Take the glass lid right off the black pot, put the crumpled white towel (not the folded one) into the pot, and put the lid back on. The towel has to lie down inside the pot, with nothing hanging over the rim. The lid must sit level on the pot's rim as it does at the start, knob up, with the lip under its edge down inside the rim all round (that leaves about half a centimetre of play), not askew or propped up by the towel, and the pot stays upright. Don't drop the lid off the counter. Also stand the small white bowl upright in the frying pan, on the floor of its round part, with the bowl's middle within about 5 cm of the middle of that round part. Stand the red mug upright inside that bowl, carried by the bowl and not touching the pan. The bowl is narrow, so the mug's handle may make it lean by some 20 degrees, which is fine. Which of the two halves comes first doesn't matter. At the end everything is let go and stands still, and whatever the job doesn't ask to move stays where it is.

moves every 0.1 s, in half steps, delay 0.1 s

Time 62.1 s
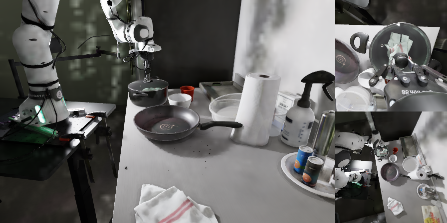C524 R469591573501600500485501599046e413455497

R496506496500500502516
R500502500500500502510
R509494507
R509492509
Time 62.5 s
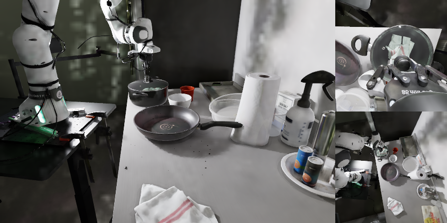C524 R467593572500600499485501599062e413455497

R509492509
R509492509
R505494508
R500498504
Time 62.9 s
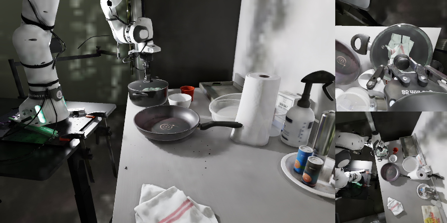C524 R468592572501600499486501599062e413455497

hold
R496502500
R496502500
hold
R502486500
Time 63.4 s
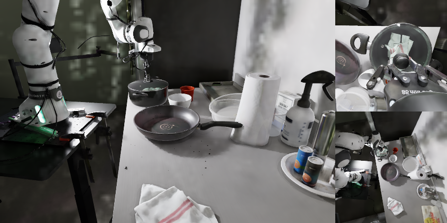C524 R468592573500600500486500599062e413455496

R508470499
R530454493
R549440486496498500500
R566444474492498499500
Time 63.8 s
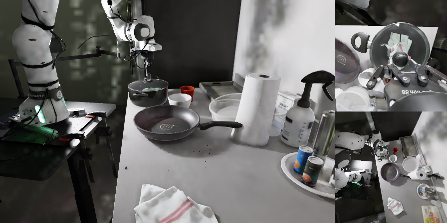C524 R472588573499600500486500599062e413455496

R578454469490498497500
R583474465488498497500
R589492462486498497500
R593510462484498495500
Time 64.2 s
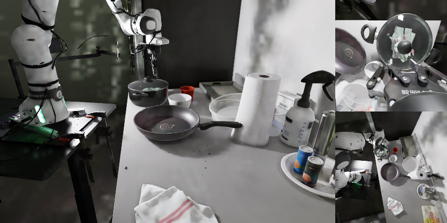C524 R481582569499600496486504599062e414455495

R597526461484496495500
R597538463484496495500
R597544465484496495500
R595550466482496496500
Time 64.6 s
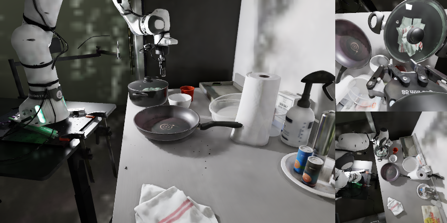C524 R494584562500599490486510599062e420460496

R594554468481496494500
R582560471483496493500
R568560478485496493500
R557554481486496495500
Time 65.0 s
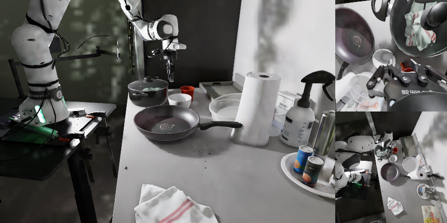C524 R505591557500599484487515598062e426467498

R541538488488496495500
R535530491490496495500
R531526491492496495500
R529526489492494495500
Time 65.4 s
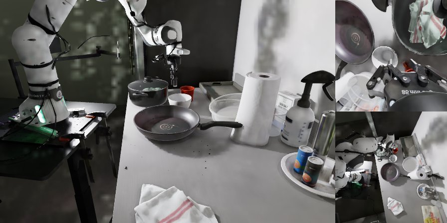C524 R508597556500598483487517598062e430472499

R527526488491494493500
R525524488491494493500
R525524490493496493500
R525522492493496493500
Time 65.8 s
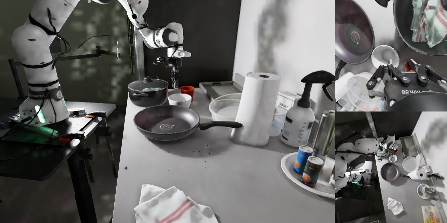C524 R510599554500598481487518597062e431474500

R528522494495496492500
R526518496495494492500
R524514498495494492500
R522510498495494492500
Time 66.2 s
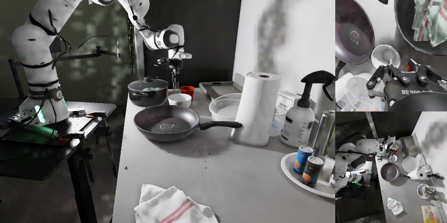C524 R510601554499598481487519597062e432475500

R520508498495494492500
R520508498495494492500
R518508498495494492500
R516508501497496492500
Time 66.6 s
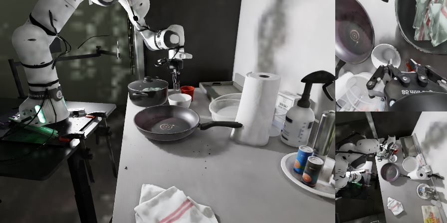C524 R511601553500598480486520597062e432476500

R510506503
R506504501
hold
hold
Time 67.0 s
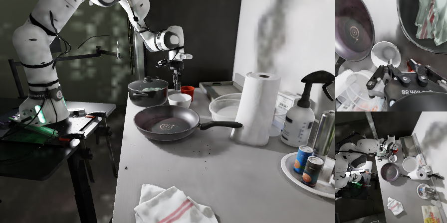C524 R513602554503598479484521597062e432476501

hold
hold
hold
hold
R498512500500502500476
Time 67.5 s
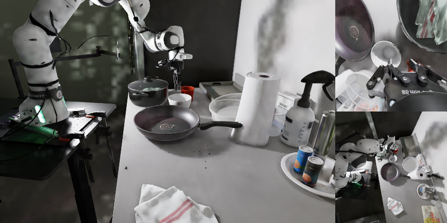C524 R513602554503598480485521597062e432477501

R496524498500502500476
R496524498500500502480
R498530498500500502489
R498528498
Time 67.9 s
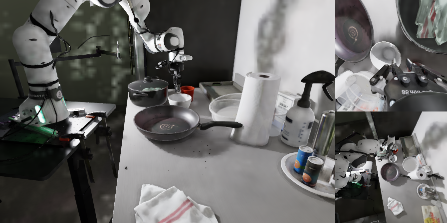C524 R513605553503598479485521597038e433478501

R500526498
R502520500
R502518500
R504518500
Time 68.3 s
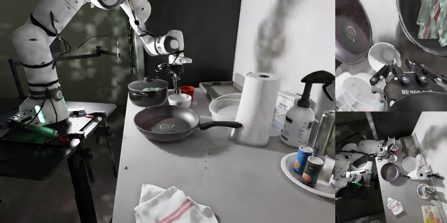C524 R512608553503598480485521597038e433479502

R504520500
R504518500
R504514500
R502508500
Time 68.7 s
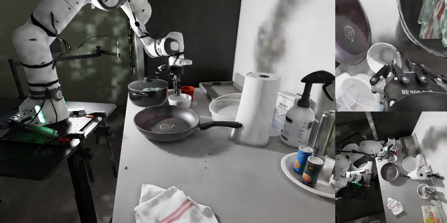C524 R512610553502598480485520597038e434480502

R502504502
R502502502
R502502502
R502502502
R502504502
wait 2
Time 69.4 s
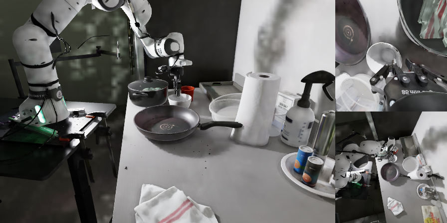C524 R513611553503598480485520597038e434481502

hold
hold
hold
hold
R500498500500500500462
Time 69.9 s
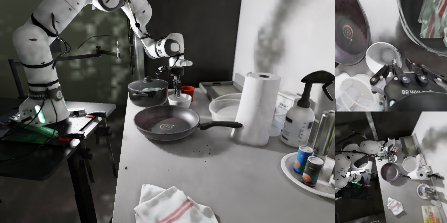C524 R513611553503598480485521597038e434481502

R500498500500500500462
R498498500500500500465
R498498500498500500475
R498498498498500500484
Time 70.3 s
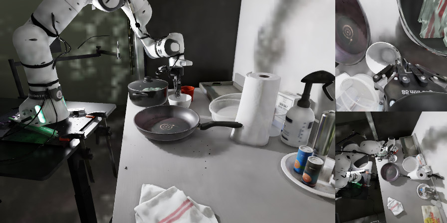C524 R513611553503598480485521597007e434481502

R498500500500500500493
R498500498500500500494
R498500498500500500494
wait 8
R498482498
R498466498
R495440488
R490416481
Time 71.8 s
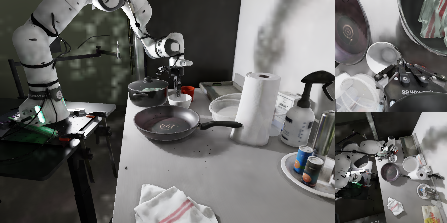C524 R513611553503598480485521597006e434480502

R483398463
R475388448
R466396429
R457408417499498506494
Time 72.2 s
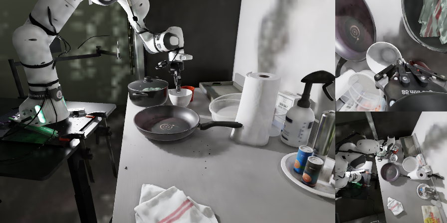C524 R514602550506598479487521597006e431474500

R450428410501498508494
R446446408501498508494
R446464408503496508494
R450476412505496506494
